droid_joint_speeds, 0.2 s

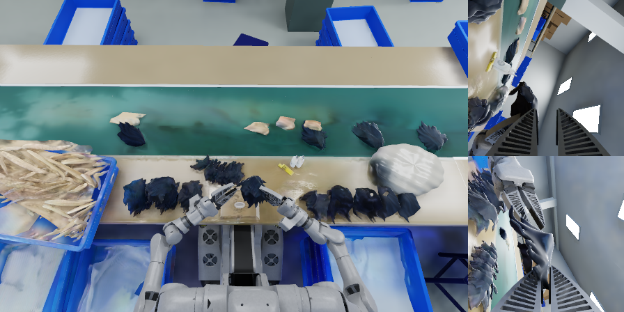R joints -103 -43 -5 -94 -50 52 -23, 445 -86 197, 57 80 19, 11 -30 95, 10. L joints 106 29 -2 -100 -152 54 12, 448 52 210, 57 -81 14, 33 38 86, 29. Camera 53 55 1360, 44 -1 -90, -1 -100 1

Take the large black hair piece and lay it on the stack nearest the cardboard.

[0.00, 0.00, 0.00, 0.00, 0.00, 0.00, 0.00, 1.00, 0.04, 0.52, -0.32, -0.52, -0.49, -0.47, 0.61, 0.75]
